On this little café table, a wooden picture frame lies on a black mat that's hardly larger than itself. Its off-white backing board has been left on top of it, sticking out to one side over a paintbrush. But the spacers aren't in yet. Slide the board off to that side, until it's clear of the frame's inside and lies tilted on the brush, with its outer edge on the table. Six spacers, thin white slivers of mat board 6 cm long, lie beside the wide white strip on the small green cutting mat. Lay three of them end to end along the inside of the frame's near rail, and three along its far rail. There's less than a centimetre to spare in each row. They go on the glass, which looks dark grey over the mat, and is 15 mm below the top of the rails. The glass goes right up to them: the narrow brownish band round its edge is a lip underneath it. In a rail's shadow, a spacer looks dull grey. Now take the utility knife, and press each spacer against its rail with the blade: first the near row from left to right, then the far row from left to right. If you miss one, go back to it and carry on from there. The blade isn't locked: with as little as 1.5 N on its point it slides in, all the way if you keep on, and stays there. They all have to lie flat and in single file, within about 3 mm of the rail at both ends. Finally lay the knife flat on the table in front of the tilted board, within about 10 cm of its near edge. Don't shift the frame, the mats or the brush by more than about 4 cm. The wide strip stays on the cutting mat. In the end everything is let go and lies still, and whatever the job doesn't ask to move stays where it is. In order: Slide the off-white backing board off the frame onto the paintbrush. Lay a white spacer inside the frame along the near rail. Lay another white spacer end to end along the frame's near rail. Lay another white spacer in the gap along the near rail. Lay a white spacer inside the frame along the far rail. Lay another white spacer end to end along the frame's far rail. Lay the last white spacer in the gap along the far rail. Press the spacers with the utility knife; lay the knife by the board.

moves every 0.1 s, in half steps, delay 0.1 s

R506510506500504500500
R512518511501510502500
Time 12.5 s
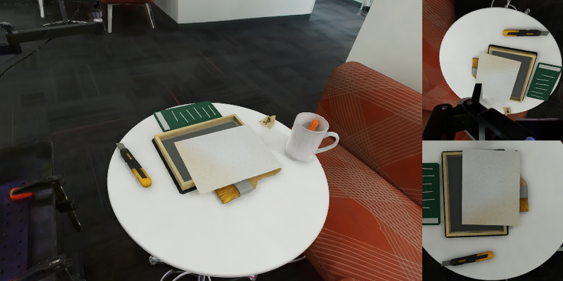C542 R446521353527596499442517580088e338474277

R528540525501522504500
R543560536501530504500
R543558536501528504500
R548564540501532504500
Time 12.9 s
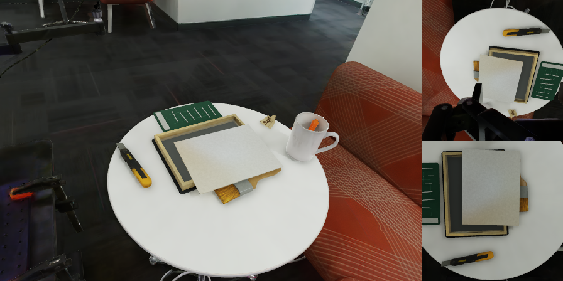C542 R450527357525597496450516585088e342471281

R550566544503536505500
R550564544503538505500
R552566547503538505500
R555566550504540507500
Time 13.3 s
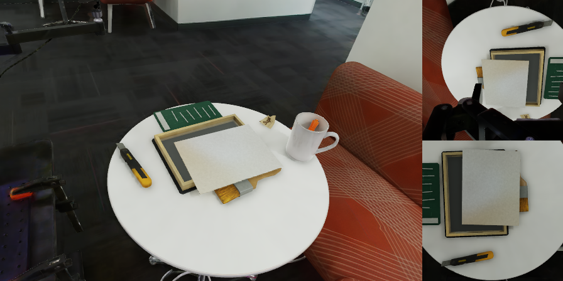C542 R456537361522597492465515592088e349465290

R553564551504538507500
R557564554504540507500
R558566555506540506500
R557564554506538506500
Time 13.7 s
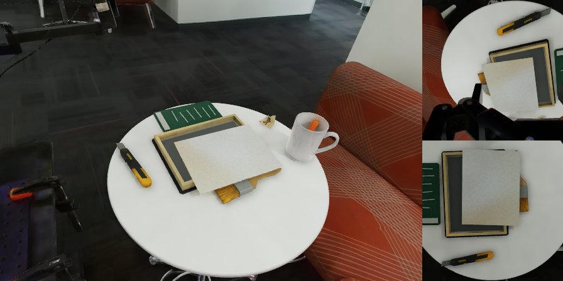C542 R463547367518598490482513598088e359460299

R557566554506538506500
R560568554506540506500
R558564553503538505500
R562566550502538503500
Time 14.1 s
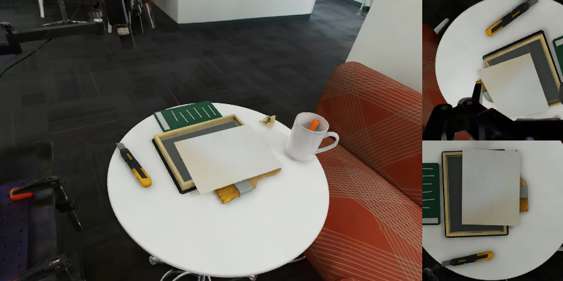C542 R468556373513599490498510599088e371457306

R563568552504540502500
R562566550504538502500
R562568550504538502500
R563570552504538502500
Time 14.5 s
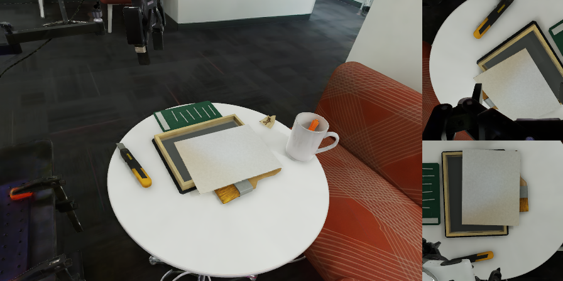C542 R475566379509599490517509598088e386456312

R560568551504538502500
R561570553507538503500
R562570555507540503500
R563568552506538501500
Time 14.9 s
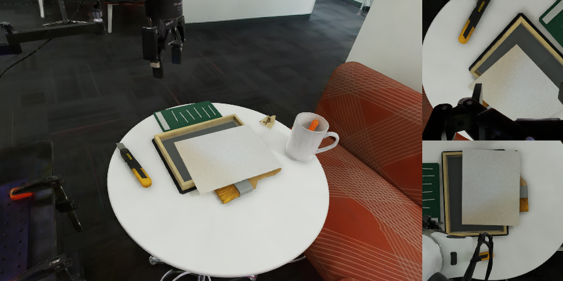C542 R483578387505599491537507593088e404459317

R563570552506538501500
R565572551507538500500
R562570550507538500500
R562572550507540500500
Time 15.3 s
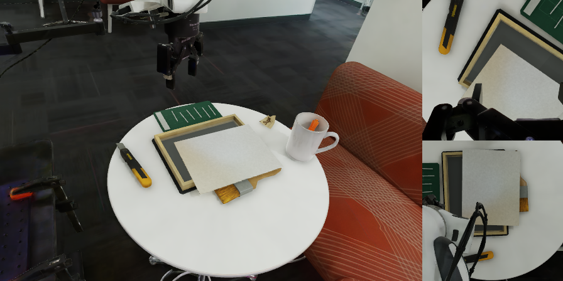C542 R491588393502600493553505585088e418465320

R560574551506540498500
R555566548504536499500
R553570544503536498500
R553574544505538497500
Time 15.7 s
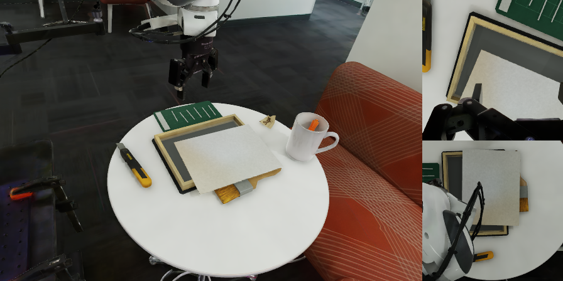C542 R497598399499600496568503573088e429473324

R550566539505534497500
R544564534503530498500
R541556526502528496500
R537550524502524496500
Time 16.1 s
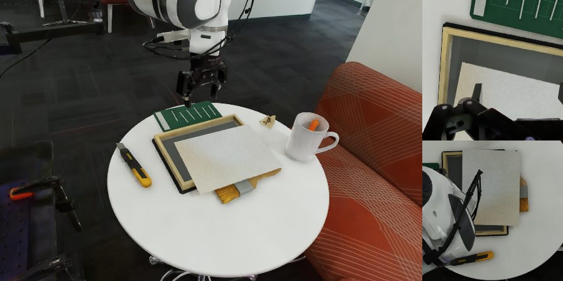C542 R502607403498600499578502563088e435479328

R532542520501520494500
R527534516501516494500
R523524513501512494500
R521518510499512496500
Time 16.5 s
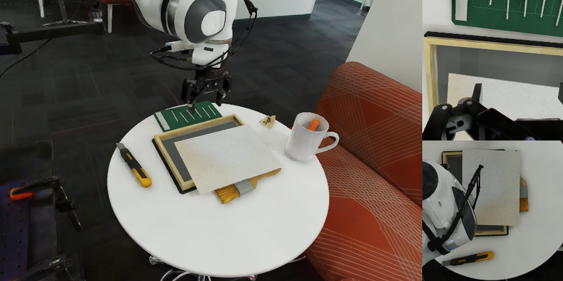C542 R505614405498600500583501555088e439484331

R519516507499510496500
R519516507499510496500
R517518508501510494500
R517518508501510494500
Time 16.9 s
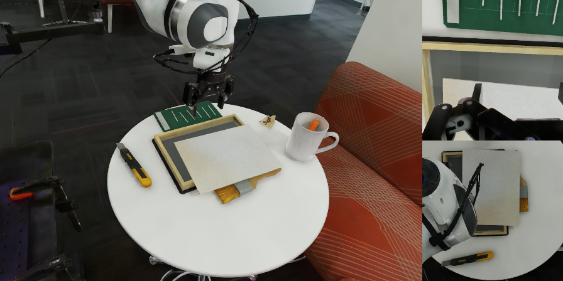C542 R506617406498600501585501552088e441486332

R513514506499510496500
R512508504499506496500
R512502504499504496500
R511500502499504496500
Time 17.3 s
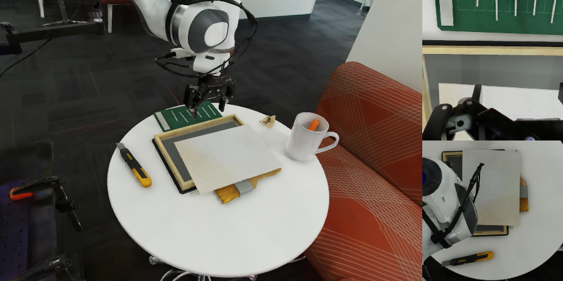C542 R507619406498600501587501550088e441487332

R509500503499504496500
R508500502
R507500503
R506500501
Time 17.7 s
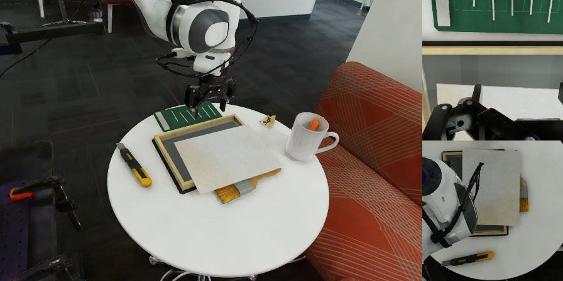C542 R507618407499600501587500549088e441488333

hold
hold
hold
hold
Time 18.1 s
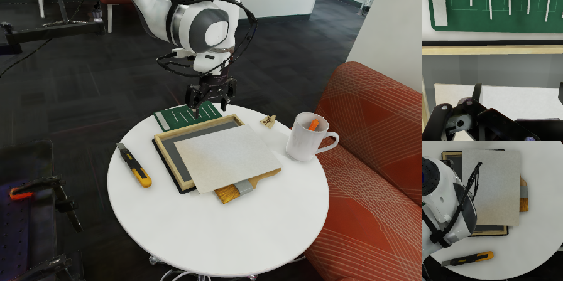C542 R508619407500600501587499548088e442488333

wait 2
R500516500
R502534499
R502560499
R504580499
R503576501
R504566502
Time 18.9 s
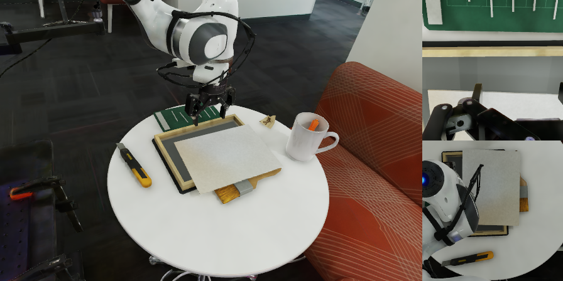C542 R508628406500600501587499549088e444492335

R505546504
R506528506
R505518504
R504514502
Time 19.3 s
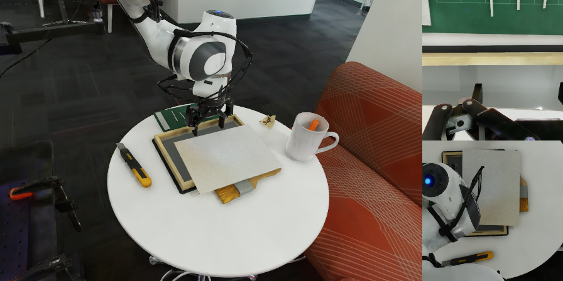C542 R508635406500600501587500549088e446497337

R503510498
R506508494
R508504490
R510500486
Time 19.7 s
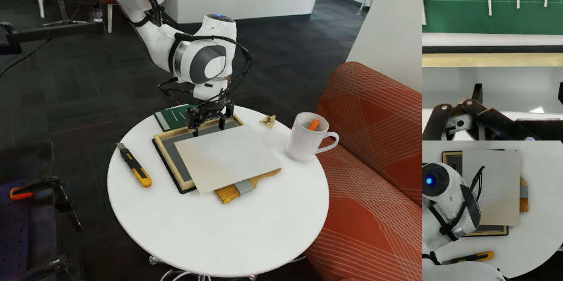C542 R509636405500600501588499548088e446498337

R513498477
R516496470
R522496457
R525494447
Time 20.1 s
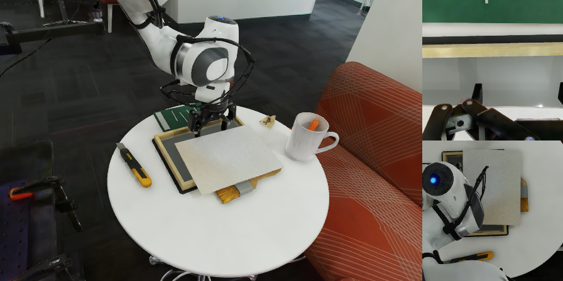C542 R511637403501600500588499547088e447498336

R532494431
R535494419501494502500
R536494412501494502500
R531492413502494503500
